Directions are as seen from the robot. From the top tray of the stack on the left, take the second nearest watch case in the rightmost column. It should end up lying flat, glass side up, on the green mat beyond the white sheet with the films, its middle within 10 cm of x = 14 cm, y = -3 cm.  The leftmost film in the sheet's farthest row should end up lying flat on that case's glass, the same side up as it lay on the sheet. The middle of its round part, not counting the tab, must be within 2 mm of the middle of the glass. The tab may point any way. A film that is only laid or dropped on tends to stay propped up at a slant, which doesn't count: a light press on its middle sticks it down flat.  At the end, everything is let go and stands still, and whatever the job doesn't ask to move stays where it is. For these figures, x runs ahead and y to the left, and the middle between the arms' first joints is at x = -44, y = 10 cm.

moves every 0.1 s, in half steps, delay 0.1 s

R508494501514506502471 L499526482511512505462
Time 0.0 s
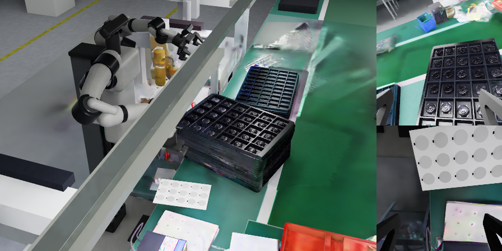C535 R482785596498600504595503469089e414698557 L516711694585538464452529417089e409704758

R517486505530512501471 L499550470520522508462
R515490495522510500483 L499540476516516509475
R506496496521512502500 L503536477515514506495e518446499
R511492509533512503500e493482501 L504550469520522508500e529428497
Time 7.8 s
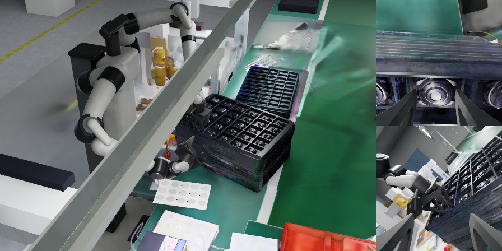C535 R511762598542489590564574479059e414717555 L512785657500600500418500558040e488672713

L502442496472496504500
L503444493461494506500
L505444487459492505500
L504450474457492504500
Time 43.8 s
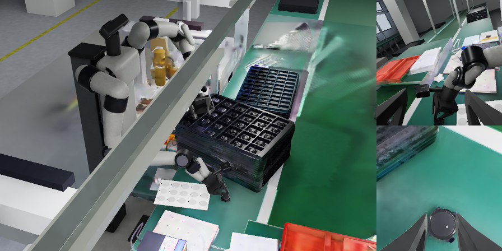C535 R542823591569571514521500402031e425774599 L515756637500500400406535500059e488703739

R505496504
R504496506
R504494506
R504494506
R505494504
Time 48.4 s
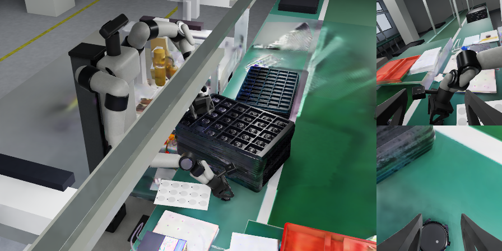C535 R547824590570569515523499403041e429773598 L515756637500500400406535500059e488703739

R497504503
R497502501
hold
hold
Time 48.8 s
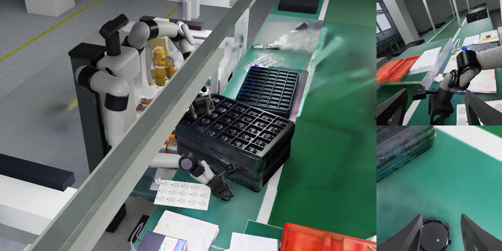C535 R546824590570570516523499403041e429773598 L515756637500500400406535500059e488703739

R497502503500500500460
R492504503500500500460
R490508504500500500473
R488510504498500499494
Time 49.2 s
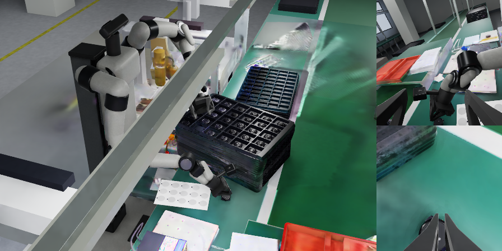C535 R545826591569570516523500403000e428773598 L515756637500500400406535500059e488703739

R488510504
R488512504
R487514501
R487514501
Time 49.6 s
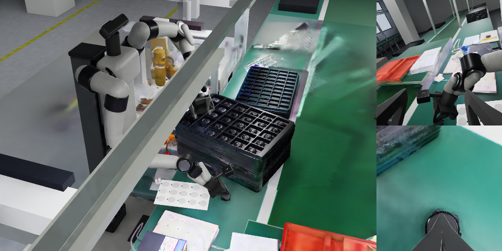C535 R543828592569570517523501403000e427774599 L515756637500500400406535500059e488703739

R492508499
R494506498
R502496494
R509488493
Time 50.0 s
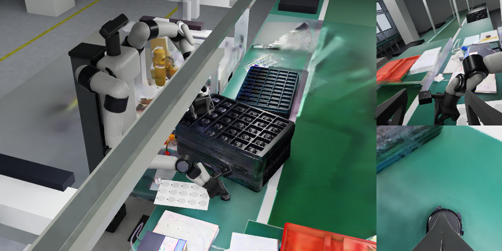C535 R543828593570570517523501403000e426774599 L515756637500500400406535500059e488703739

R519478490
R523470490
R518478492
R509490499
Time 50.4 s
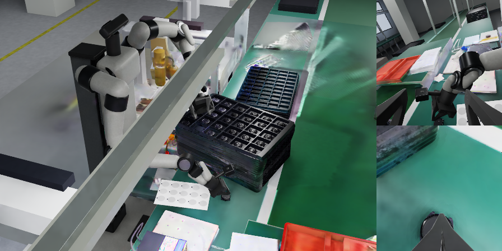C535 R546824590570570516523499403000e428773598 L515756637500500400406535500059e488703739

hold
hold
R494474500499500502540
R488446497499500502540
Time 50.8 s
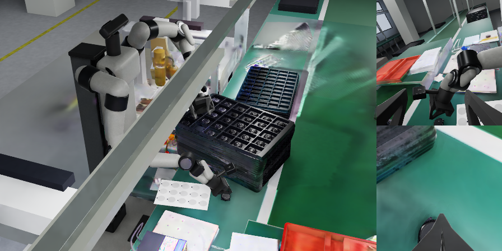C535 R546824590569570515522499402004e428773597 L515756637500500400406535500059e488703739

R476420495499498497540
R461418491501498498521
R469456492500500500508
R483496495
